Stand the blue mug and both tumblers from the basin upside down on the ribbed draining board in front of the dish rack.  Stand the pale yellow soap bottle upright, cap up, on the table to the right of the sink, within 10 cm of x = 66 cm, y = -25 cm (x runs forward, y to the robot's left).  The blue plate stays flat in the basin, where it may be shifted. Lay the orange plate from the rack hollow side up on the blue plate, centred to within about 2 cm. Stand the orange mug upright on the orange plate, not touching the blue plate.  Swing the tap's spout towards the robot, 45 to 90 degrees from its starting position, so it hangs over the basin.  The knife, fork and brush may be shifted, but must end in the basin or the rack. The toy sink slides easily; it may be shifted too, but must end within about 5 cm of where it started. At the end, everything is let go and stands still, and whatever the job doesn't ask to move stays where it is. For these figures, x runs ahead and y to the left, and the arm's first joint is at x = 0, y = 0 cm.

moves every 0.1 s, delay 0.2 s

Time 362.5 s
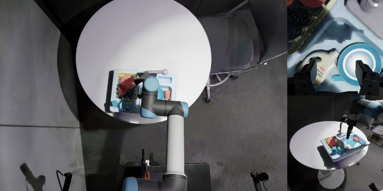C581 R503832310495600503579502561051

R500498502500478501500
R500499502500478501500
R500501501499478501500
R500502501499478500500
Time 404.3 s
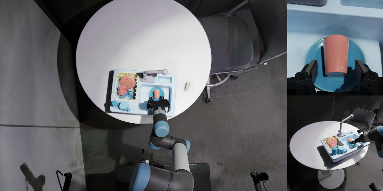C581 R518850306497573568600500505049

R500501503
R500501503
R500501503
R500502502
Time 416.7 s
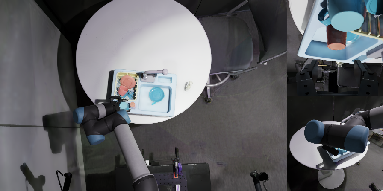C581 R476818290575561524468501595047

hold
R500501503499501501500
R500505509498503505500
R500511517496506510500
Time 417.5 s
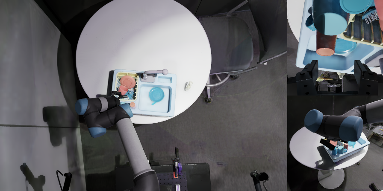C581 R475821296567573515476502597047

R499520549493514526500
R500517551494514527500
R501513551495513527500
R503508550497511526500
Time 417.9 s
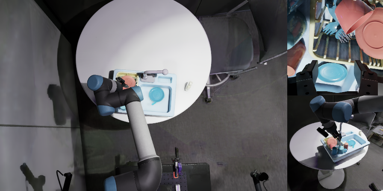C581 R474828313542591499491505600047

R504504546498510523500
R505502539499509519500
R505502530499507515500
R504503518499504509500
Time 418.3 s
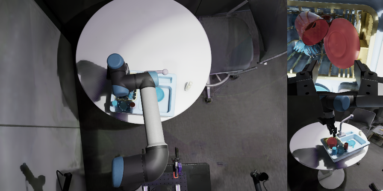C581 R474829331511599492504507600047

R503504508499501504500
R502505502
R502505501
R501505500
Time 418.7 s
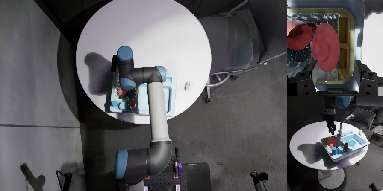C581 R475828337499600492507508599047

R501505500
R501504500
R501503500
hold
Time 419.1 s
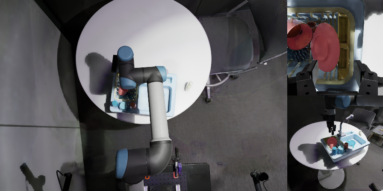C581 R475829337499600492507509599047

hold
hold
R500505499500500500472
R500510499500500500472
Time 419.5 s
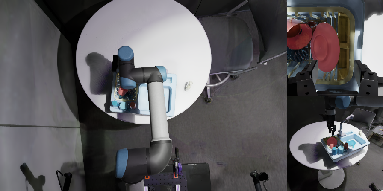C581 R475829337499600491507509599047

R500513498500500500474
R500512499500500500490
R500508499
R500507499
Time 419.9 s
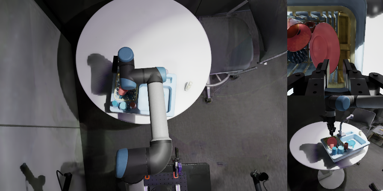C581 R475832337499600491507509599019

R500508498
R500509498
R500508499
R500507499
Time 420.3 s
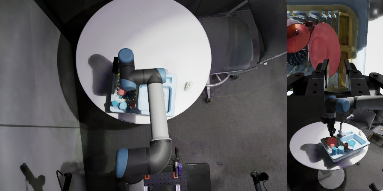C581 R475835336499600492507509599020

R500506499
R500506499
R500506499
R500504499
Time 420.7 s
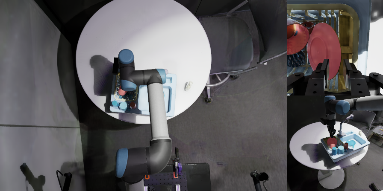C581 R476837336499600492507508599020

R500503499
R500502500
R499502498
R499501497
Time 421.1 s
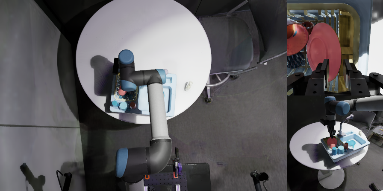C581 R476838336499600492507508599020

R499500497
R499497498
R499495497
R499495497
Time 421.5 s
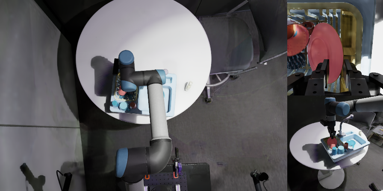C581 R476839335499600491507509599020

R499494497
R499494497
R499493496
R499494496
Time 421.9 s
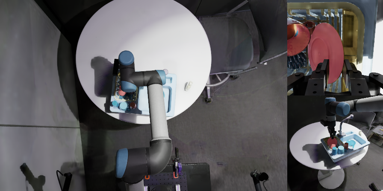C581 R476839335499600491507509599020

R498494497
R498495497
R498494498
R499495499
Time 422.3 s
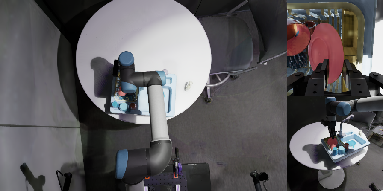C581 R476839334499600491507509599020

R499495500
R499494501
R499495501
R499496501
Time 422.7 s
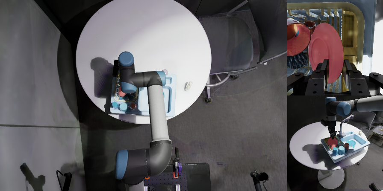C581 R475839333499600491507509599020

R499497500
R499497500
R500498500
hold
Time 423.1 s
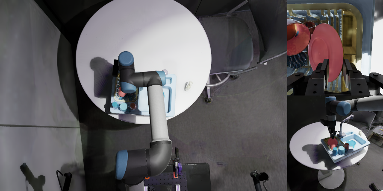C581 R475838334499600491507509599020

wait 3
R500499499
R500499498
hold
R499499498
R499499498
R499499498
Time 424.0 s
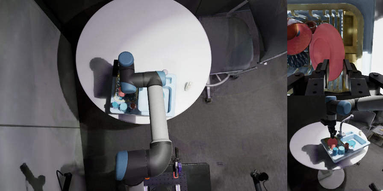C581 R475837333499600491507509599020

R500500498
R500500497
R500501497
R500500497
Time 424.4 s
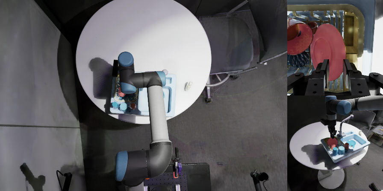C581 R475836333499600492507509599020

R500500498
R500500498
hold
hold
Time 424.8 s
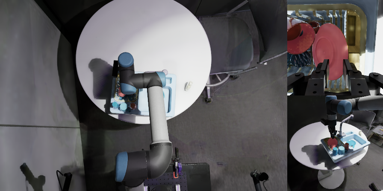C581 R475836332499600492507509599020

R500501500
R500501501
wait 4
R500497501
R500492501
R500490503
R500490504
R500491508
R501492509
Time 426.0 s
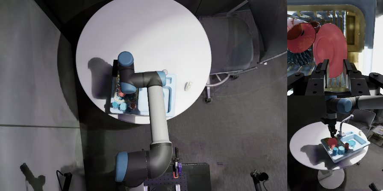C581 R475834332499600491507509599020

R501494511
R502494510
R501497507
R501499503
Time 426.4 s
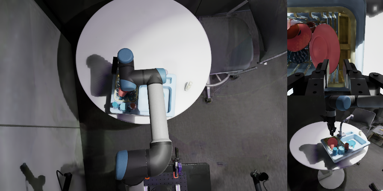C581 R475830336499600492507508599020

hold
R501502500
hold
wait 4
R500504498
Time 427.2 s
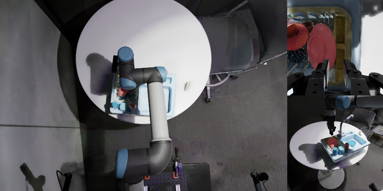C581 R475830337499600491507509599020

R500509495
R500508496
R500506497500499500500
R499505498
R499506497
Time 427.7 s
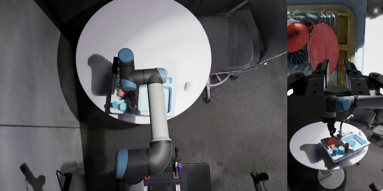C581 R475833336499600491507509599020

R499506498
R500506499
R499507499
R499506499
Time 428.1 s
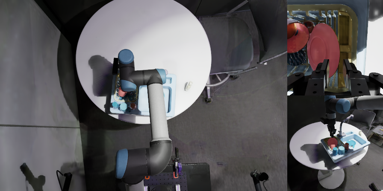C581 R475835335499600491507509599020

R499506498
R500506498
R500506498
R499505499
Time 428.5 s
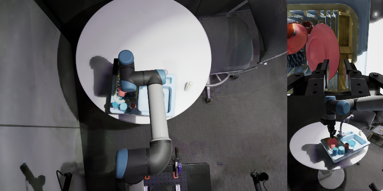C581 R475837335499600491507509599020

R499505499
R499504499
R500503499
R500503499
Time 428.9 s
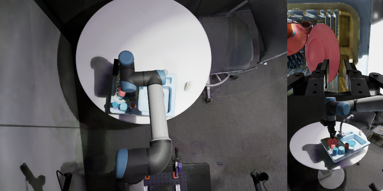C581 R475839335499600491507509599020

R499503498
R499502496
R499501496
R499499496
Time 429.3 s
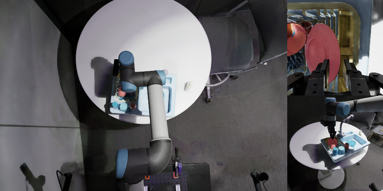C581 R475840335499600491507509599020

R499497497
R499496497
R499495496
R499495496
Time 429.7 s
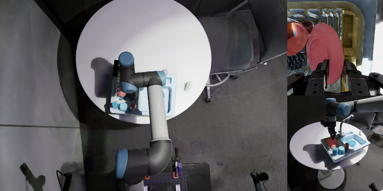C581 R475840334499600491507509599020

R499495496
R498495496
R498495496
R498495497
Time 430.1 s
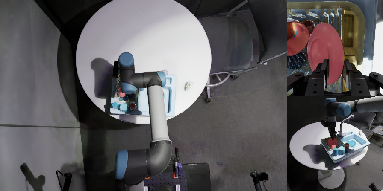C581 R476840333499600491507509599020

R499495498
R499496499
R499495499
R499497501
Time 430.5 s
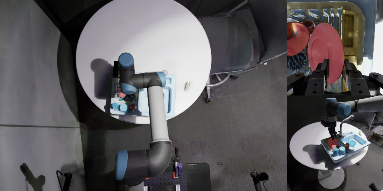C581 R475839332499600491507509599020

R500498501
hold
hold
hold
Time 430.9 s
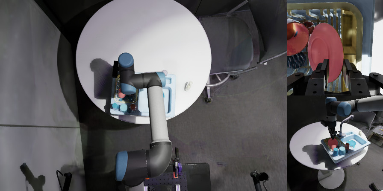C581 R475839332499600491507509599020

R500499499
R500499498
R500499498
R500499498
R500498498
R500498498
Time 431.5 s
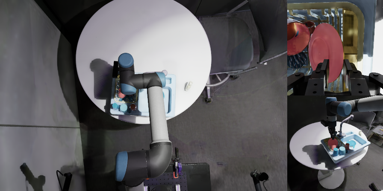C581 R475838332499600491507509599020

R499498498
R499499498
R500499498
R500499497
R500498497
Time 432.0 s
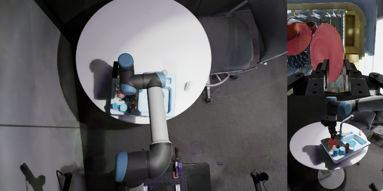C581 R475838331499600491507509599020

R500499498
hold
hold
R500499500
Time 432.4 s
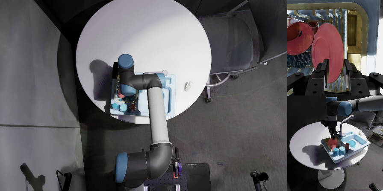C581 R475838330499600491507509599020

R500499501
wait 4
R500500499
R500499497
R499498496497501500500
R498498495494502500500
R497498494491504501500
R496500493490504501500
R497500495493503501500
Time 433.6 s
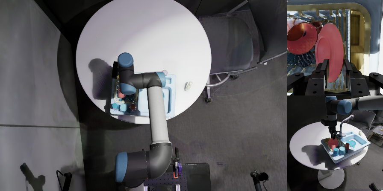C581 R475836329499599487508513599020

R498502496494502501500
R498502495494503501500
R498502495492503501500
R499502496494503501500
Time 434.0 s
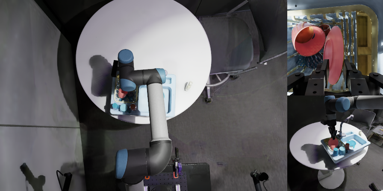C581 R474836327498597478512522597020

R499503497495502501500
R499502497496502501500
R499502497496502501500
R499502497496502501500
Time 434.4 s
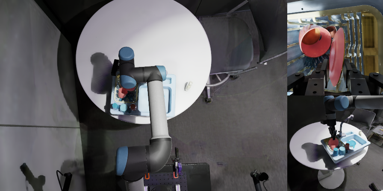C581 R473835325496596471514529595020

R499503497496502501500
R499503498496502501500
R500503498497501500500
R500503499497501500500
